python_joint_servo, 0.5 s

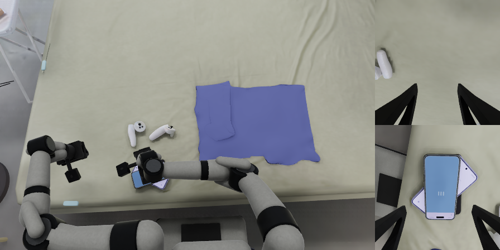R joints -48 -11 -74 -93 -30 71 -82, 335 218 124, -7 16 -99, 95 31 -2, 89. L joints -41 77 -35 -79 -88 -68 1, 403 482 152, 20 -9 -97, -24 96 -14, 55. Camera 46 46 1167, 42 0 -91, -4 -100 -2
right.servo_j([-0.839, -0.187, -1.288, -1.628, -0.530, 1.242, -1.428])
right.gripper.move(0.089)
left.servo_j([-0.717, 1.347, -0.609, -1.378, -1.540, -1.184, 0.015])
left.gripper.move(0.055)

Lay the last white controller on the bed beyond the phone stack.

right.servo_j([-0.885, -0.183, -1.273, -1.643, -0.480, 1.265, -1.410])
right.gripper.move(0.090)
left.gripper.move(0.056)
